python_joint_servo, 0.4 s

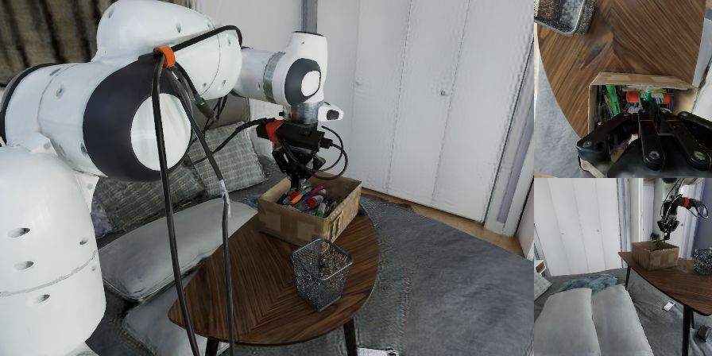R joints 10 6 -7 -99 4 105 -4, 596 56 169, -3 6 -100, -12 99 6, 9. Camera -56 -337 581, 72 53 -46, 58 -81 -3
arm.servo_j([0.172, 0.111, -0.114, -1.725, 0.078, 1.836, -0.062])
arm.gripper.move(0.009)

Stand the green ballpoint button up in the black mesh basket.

arm.servo_j([0.091, 0.234, -0.161, -1.384, 0.199, 1.369, 0.083])
arm.gripper.move(0.000)
